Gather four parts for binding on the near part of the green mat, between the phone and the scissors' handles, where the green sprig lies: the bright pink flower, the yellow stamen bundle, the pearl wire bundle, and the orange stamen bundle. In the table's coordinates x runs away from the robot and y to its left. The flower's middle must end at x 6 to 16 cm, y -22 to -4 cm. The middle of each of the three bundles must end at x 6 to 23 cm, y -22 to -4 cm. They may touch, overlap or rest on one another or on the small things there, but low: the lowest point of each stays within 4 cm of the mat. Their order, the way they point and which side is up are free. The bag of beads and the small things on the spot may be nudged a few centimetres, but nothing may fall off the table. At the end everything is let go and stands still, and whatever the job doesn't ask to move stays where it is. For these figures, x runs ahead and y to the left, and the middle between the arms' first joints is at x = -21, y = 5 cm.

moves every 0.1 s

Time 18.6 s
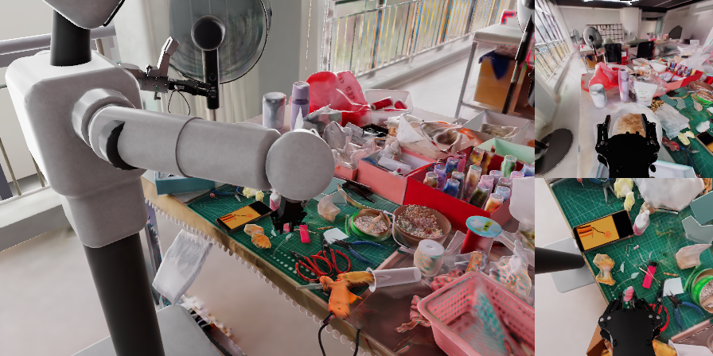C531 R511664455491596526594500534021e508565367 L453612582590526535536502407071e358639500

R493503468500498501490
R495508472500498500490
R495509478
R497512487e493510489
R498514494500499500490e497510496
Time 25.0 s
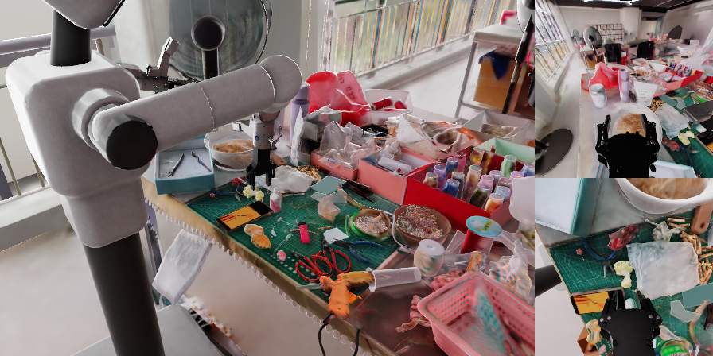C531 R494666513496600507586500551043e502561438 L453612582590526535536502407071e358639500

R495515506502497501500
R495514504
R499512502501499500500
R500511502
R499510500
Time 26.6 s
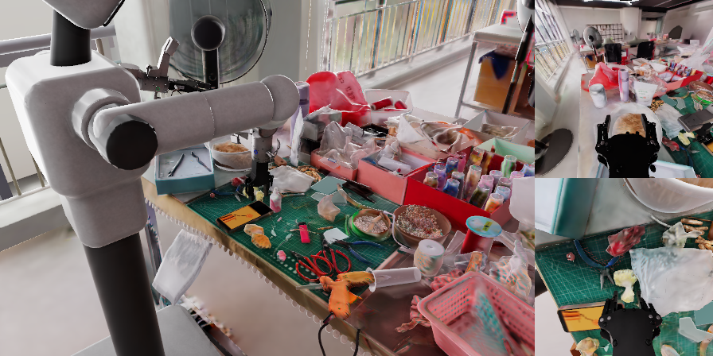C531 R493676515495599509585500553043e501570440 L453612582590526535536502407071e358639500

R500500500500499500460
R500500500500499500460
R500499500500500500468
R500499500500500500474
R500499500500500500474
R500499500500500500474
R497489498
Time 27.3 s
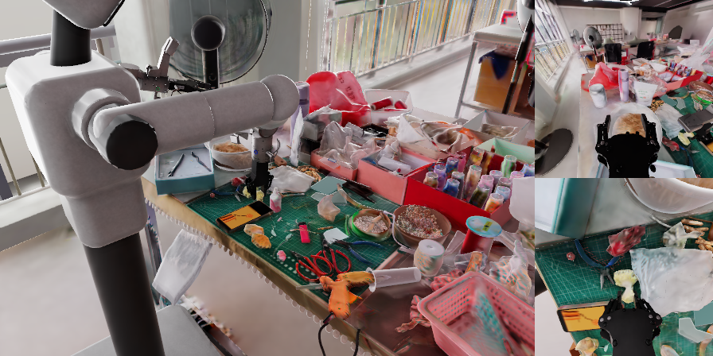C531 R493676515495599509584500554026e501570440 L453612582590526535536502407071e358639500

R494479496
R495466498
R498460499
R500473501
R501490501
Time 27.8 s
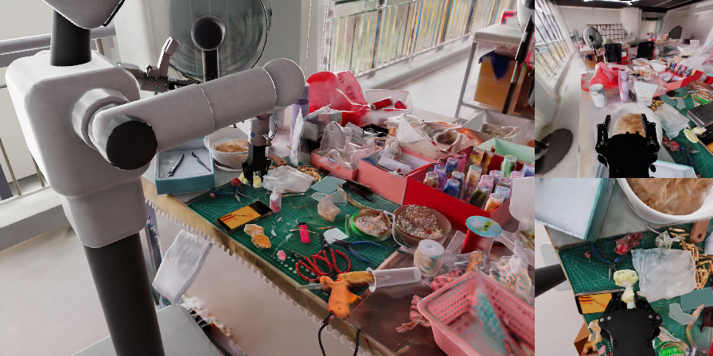C531 R491662514495599509584500554026e503561436 L453612582590526535536502407071e358639500

hold
hold
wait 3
R495498486500503500490
R490496472500506500490
R491497479501503501490
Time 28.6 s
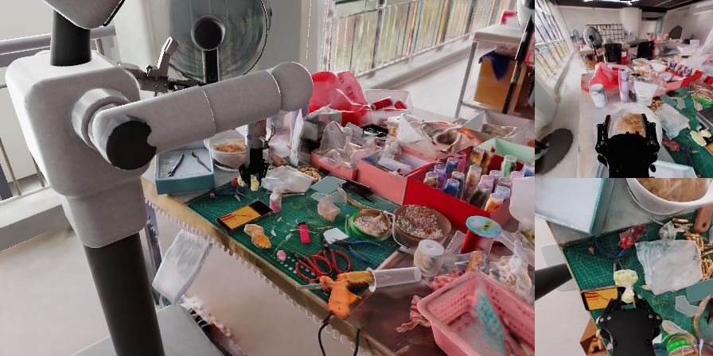C531 R489661507496600509587499549026e506561430 L453612582590526535536502407071e358639500

R492498479501503501490
R492497471500506501490e510495477
R489497464500506501490e510493473
R496497477500503500490
R504499477500505500490
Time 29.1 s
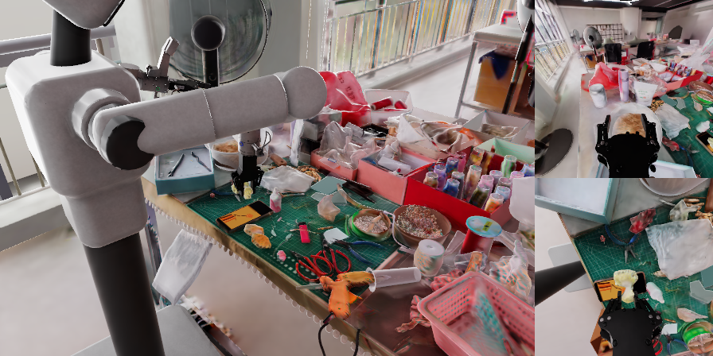C531 R485660496495599510590500543026e511560420 L453612582590526535536502407071e358639500

R512499472500509500490
R513500465500510501490e506488470
R508500479500506500490e500481486
R519501484499505499490
R527502484500507499490
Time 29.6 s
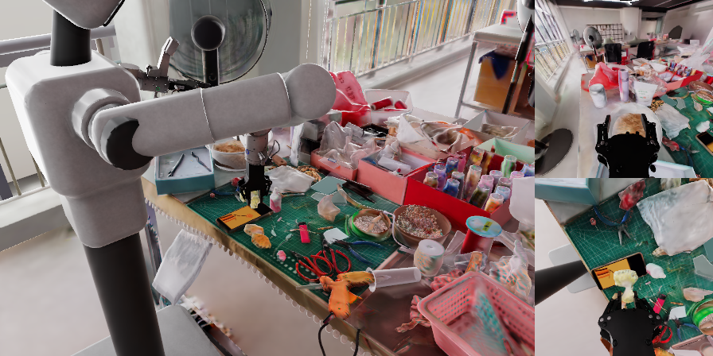C531 R493660483497599510596500529026e513556409 L453612582590526535536502407071e358639500

R533504480500509499490
R522502487501506500490e500492487
R521507489501506500490e500494491
R525510487500507499490
R525512486499507500490
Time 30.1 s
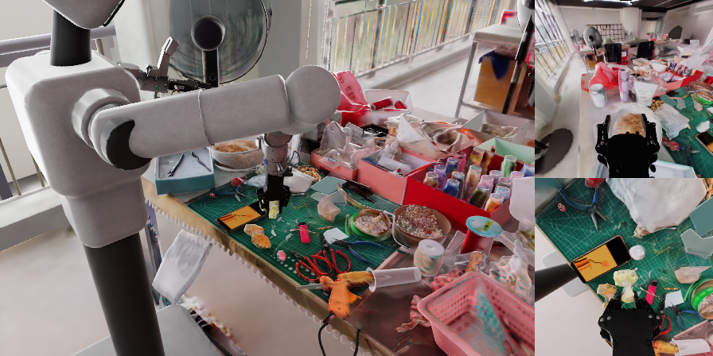C531 R504663476498599511598500518026e513554401 L453612582590526535536502407071e358639500

R513508493500503500490
R506511497
R503515498500501500490
R503517497
R501510499
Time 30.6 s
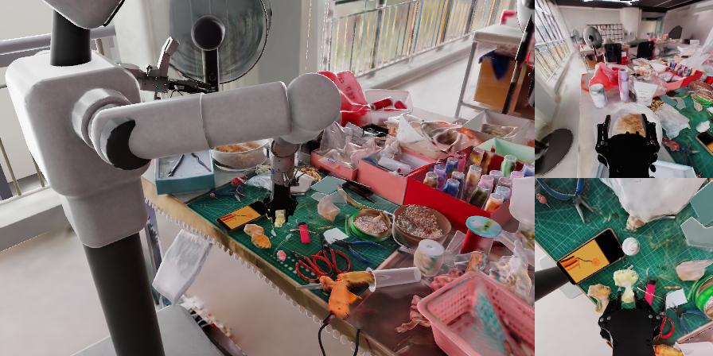C531 R508669473498599511599500514026e514558401 L453612582590526535536502407071e358639500

R500508500e501510499
R501509501e501511499
R500510500
R500508500
R500508501
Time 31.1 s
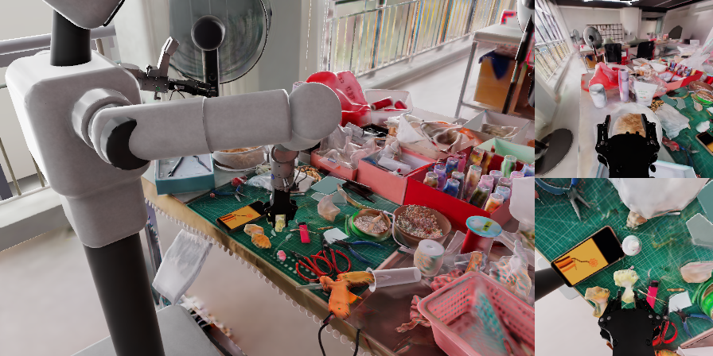C531 R508672473498599510599500514026e514561401 L453612582590526535536502407071e358639500

R500508501
R500506500
R500504500
R500502500
hold
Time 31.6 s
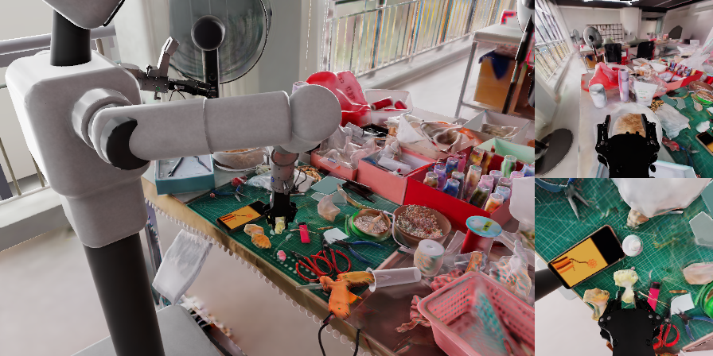C531 R508674473498599510599500514026e514562401 L453612582590526535536502407071e358639500

hold
hold
hold
hold
hold
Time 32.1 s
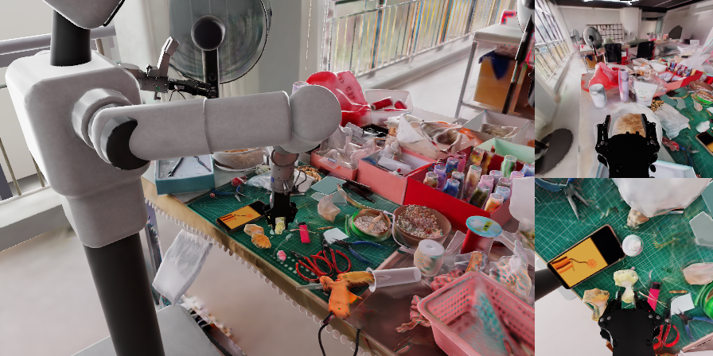C531 R508674473498599511599500514026e514562401 L453612582590526535536502407071e358639500

hold
hold
R500500500500500500518
R500500500500500500518
R500500500500500500516
R500500500500500500505
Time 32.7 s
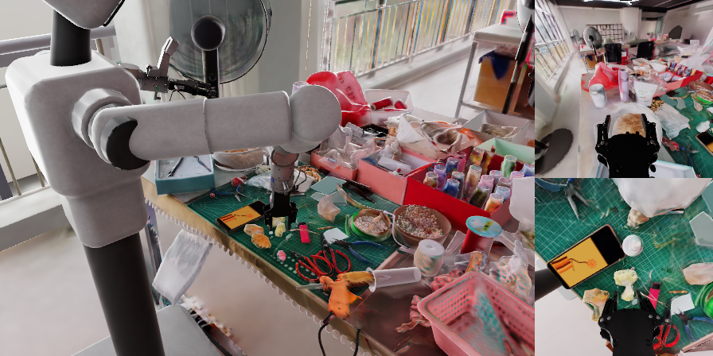C531 R508674473498599511599500514042e514562401 L453612582590526535536502407071e358639500

hold
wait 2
R500487500
R500473500
R501457507501503500500
R501449512502505499500
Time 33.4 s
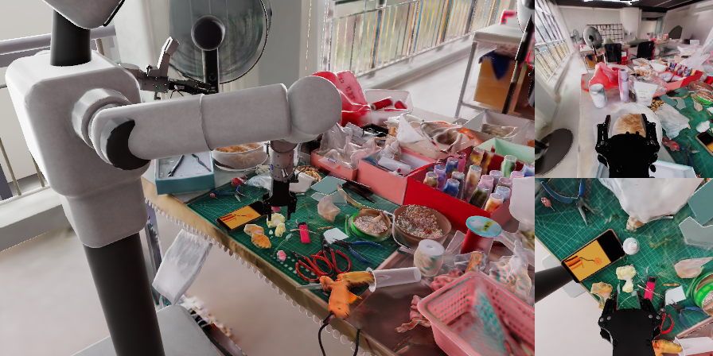C531 R507663474498600510599500512043e514557400 L453612582590526535536502407071e358639500

R500457524503510499500
R498469532503515499500
R497482536503517499500e495487528
R496489535503517499500e494486532
R499491534502516498500
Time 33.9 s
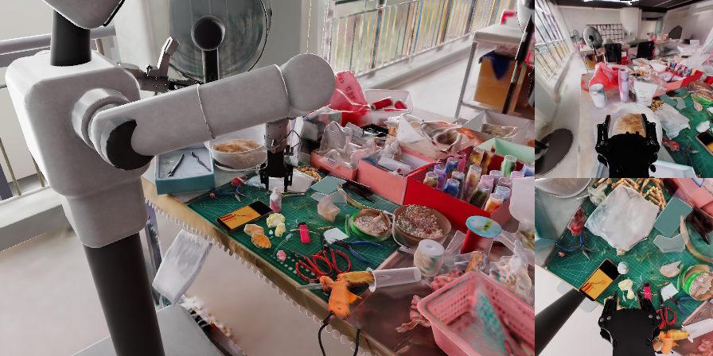C531 R506651490503599515598499483043e512553408 L453612582590526535536502407071e358639500

R498492534502516499500
R497492535503517499500
R497492535503517499500
R497498535503516499500
R490508535504518503500
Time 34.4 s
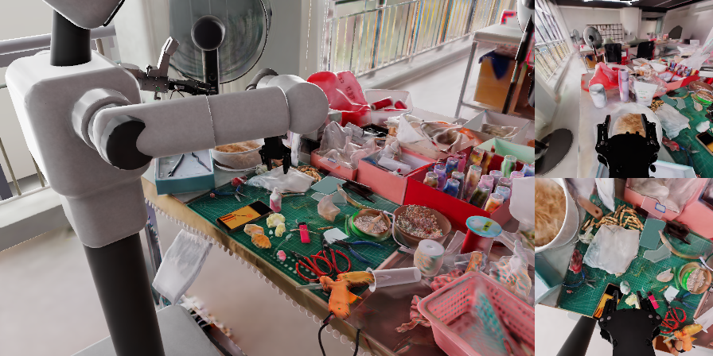C531 R508647507515597517589495454043e511566419 L453612582590526535536502407071e358639500

R488512520502512506500e493561511
R488519509501504506500
R498521504501502501500e498504503
R500522503e499500504
R503516501500501500500
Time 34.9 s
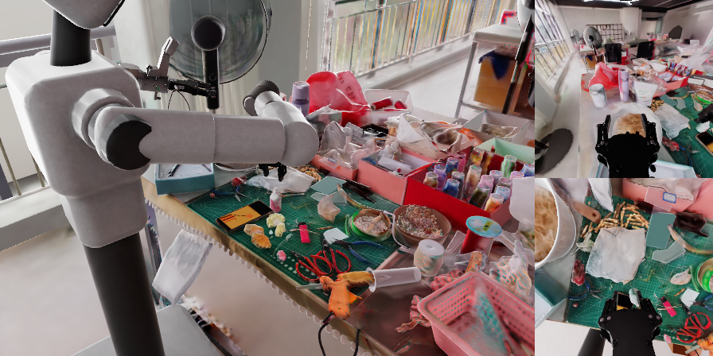C531 R505657512512598518585500447043e509582422 L453612582590526535536502407071e358639500

R502509501
R500509500
R500509500
R501509500
R501508500
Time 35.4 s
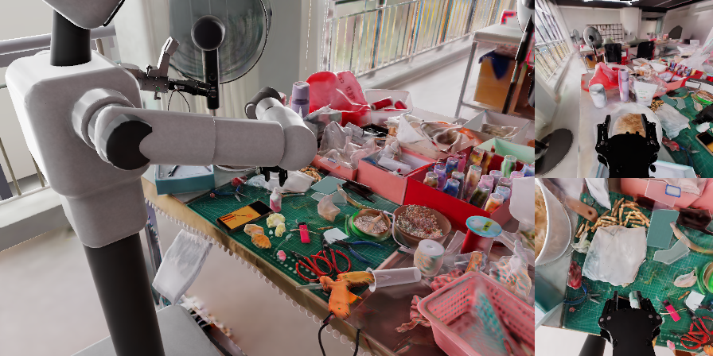C531 R506661512511598518584500446043e509584422 L453612582590526535536502407071e358639500

R500507500
R500507499
R500507500
R500504500
hold
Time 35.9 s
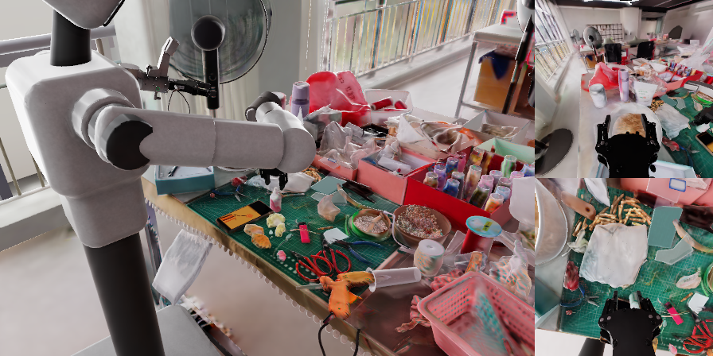C531 R506664512511598518584500446043e508585423 L453612582590526535536502407071e358639500

hold
hold
R501508499498495501500
R502516499496490502500
R503519498496492501500
R502516500497496501500
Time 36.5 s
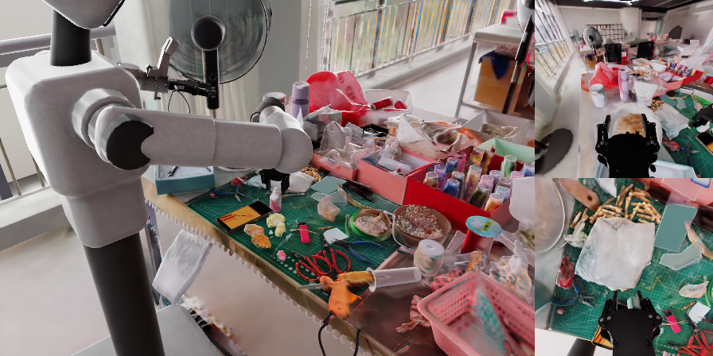C531 R506669512508599515589500455043e507587425 L453612582590526535536502407071e358639500

R500513500498497501500
R501510501500500500500
R500509500
R500508501501502500500
R500506501
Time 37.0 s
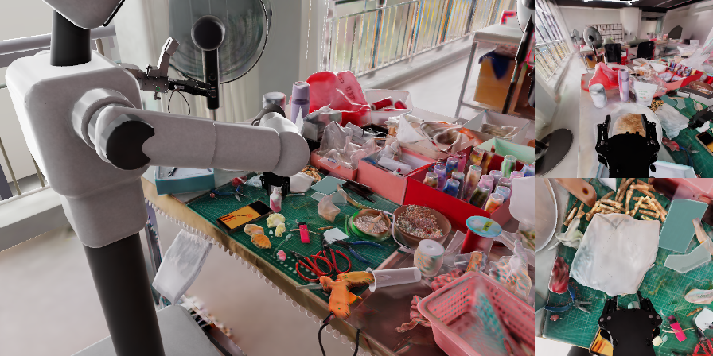C531 R507674512508599515589500454043e506589426 L453612582590526535536502407071e358639500

R501505501501505499500
R501505502503508498500
R499506502503508499500
R499504500501504500500
hold
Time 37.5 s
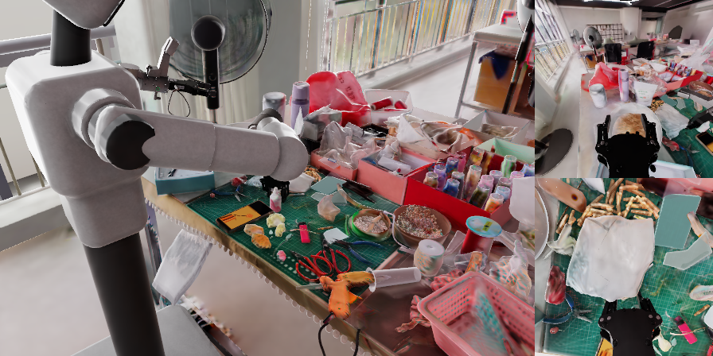C531 R507676513512598517584499446043e505591425 L453612582590526535536502407071e358639500

hold
hold
R500499500500500500460
R500499500500500500460
R500500500500500500469
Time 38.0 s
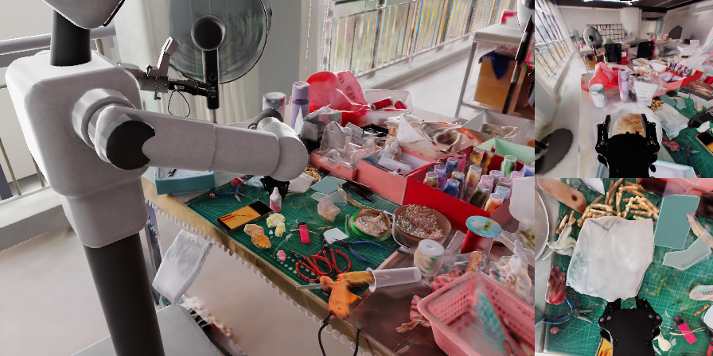C531 R507676513512598517584500446028e505591425 L453612582590526535536502407071e358639500

R500500500500500500472
R500500500500500500473
R500500500500500500473
R507498496
R514495493
R521485490
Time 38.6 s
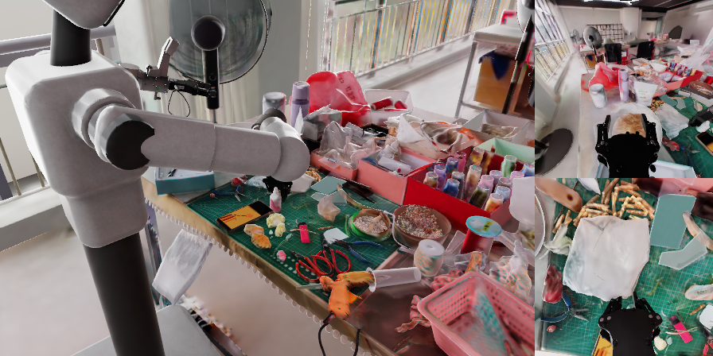C531 R510675511511598517584500446023e506590423 L453612582590526535536502407071e358639500

R521475491500501499477
R517467494501501499478
R513464497501500500479
R508477499501500500479
R505491501
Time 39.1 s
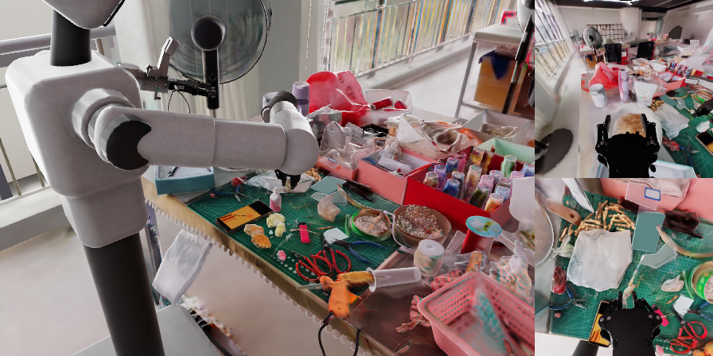C531 R516663509511598517584500446022e510584419 L453612582590526535536502407071e358639500

hold
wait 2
R508498491500497500490
R514497481500495500490
R519496472500493499490
R517496469500491499490
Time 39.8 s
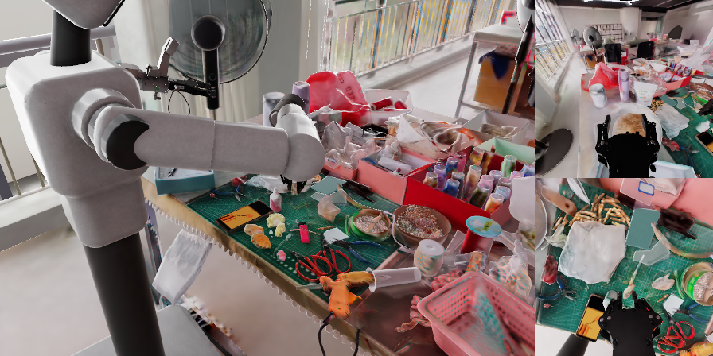C531 R521662501510598518589500454021e512583411 L453612582590526535536502407071e358639500

R515497472500492500490
R509498470500492500490
R503500465500490500490e505486466
R500501463500489500490e504482465
R499500463499489499490
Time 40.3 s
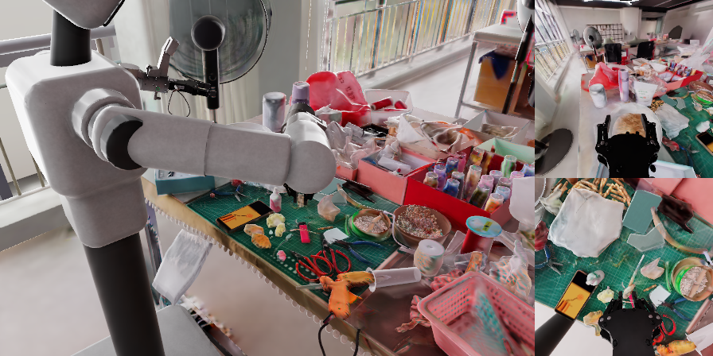C531 R523662486506598520595500469021e514579396 L453612582590526535536502407071e358639500

R493500464500488499490
R490502465500488500490
R489503464499489501490e496483470
R488502464499489500490e495479471
R491500465500489499490
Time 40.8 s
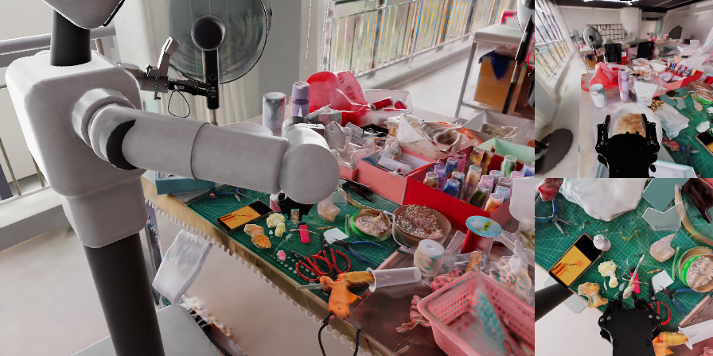C531 R517663467501598521600500492021e512573378 L453612582590526535536502407071e358639500

R491505469500490499490
R492509473500491500490
R492509479500493500490
R497511487500497500490
R497513493500498500490e500496501
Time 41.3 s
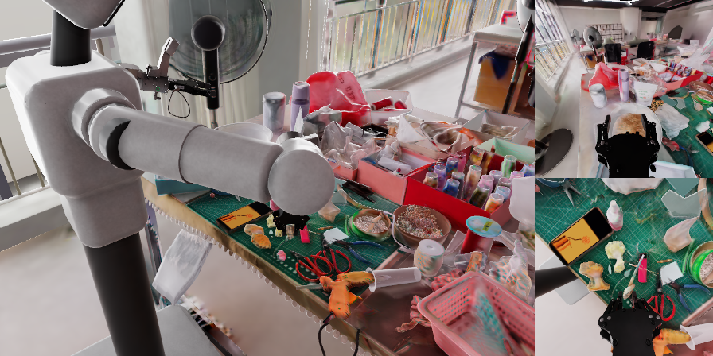C531 R514667457499598522600500505021e509571369 L453612582590526535536502407071e358639500

R499514495e502496504
R500507497
R501505500
R501506501
R500508500
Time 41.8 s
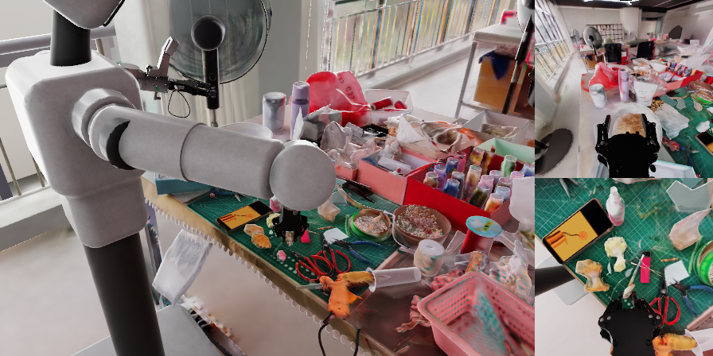C531 R514671456499598522600500505021e509570370 L453612582590526535536502407071e358639500

R500508499
R500508499
R500508500
R500506500
R500503499
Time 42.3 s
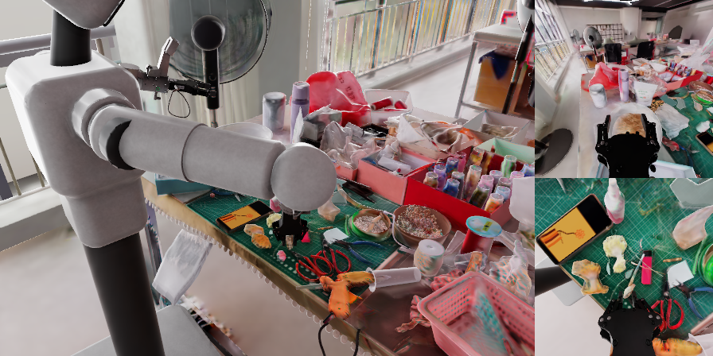C531 R514674456499598522600500505020e510571371 L453612582590526535536502407071e358639500

hold
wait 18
R499500500500500500518
R499500500500500500518
R500500500500500500515
hold
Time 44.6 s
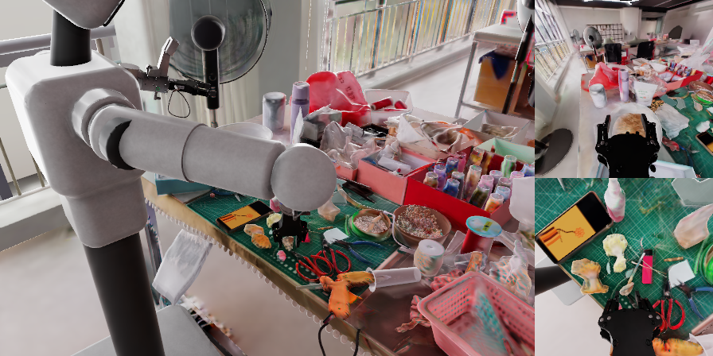C531 R514674456499598521600500505036e510571371 L453612582590526535536502407071e358639500

hold
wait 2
R500488501
R500477501
R502465498
R503459493
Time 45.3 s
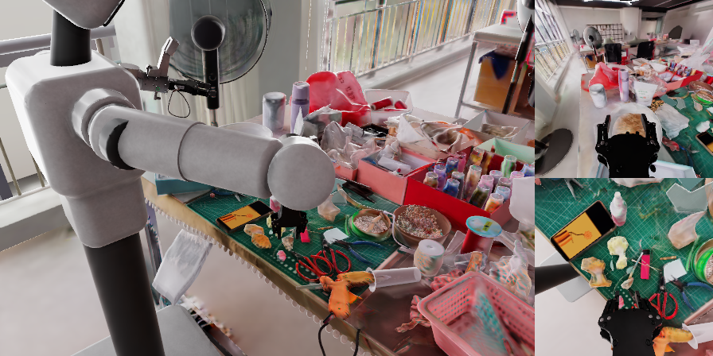C531 R513665454498598520600501506036e508568367 L453612582590526535536502407071e358639500

R504459484
R504461477
R504465470
R505467467
R504481480
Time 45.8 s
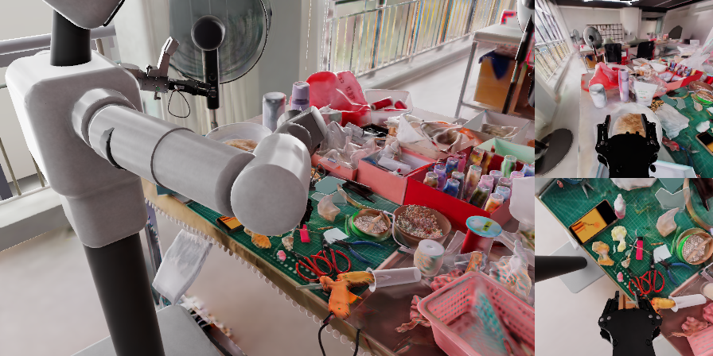C531 R514649442499598520600500507036e499565353 L453612582590526535536502407071e358639500

R503493495
hold
hold
hold
hold
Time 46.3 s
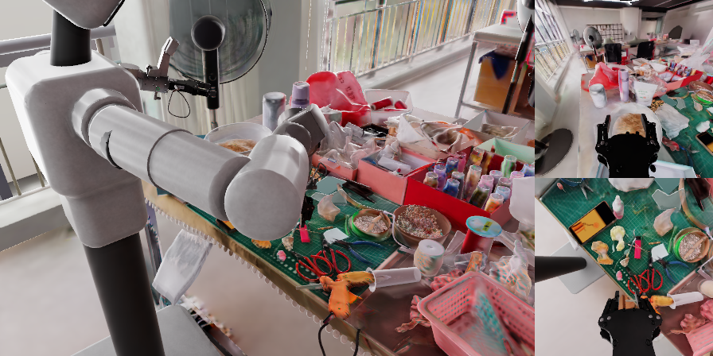C531 R515647441499598521600499505036e497566351 L453612582590526535536502407071e358639500

hold
hold
hold
hold
hold
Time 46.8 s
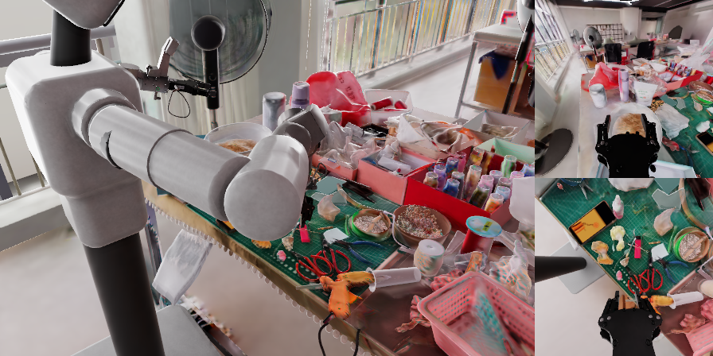C531 R515647441499598521600499505036e497566351 L453612582590526535536502407071e358639500

hold
hold
hold
hold
hold
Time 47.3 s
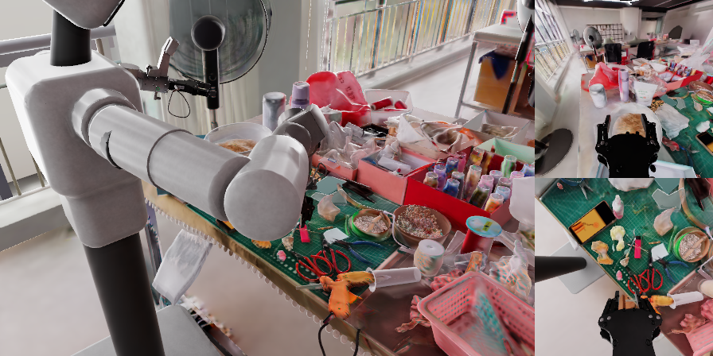C531 R515647441499598521600499505036e497566351 L453612582590526535536502407071e358639500

hold
hold
hold
hold
hold
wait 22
done
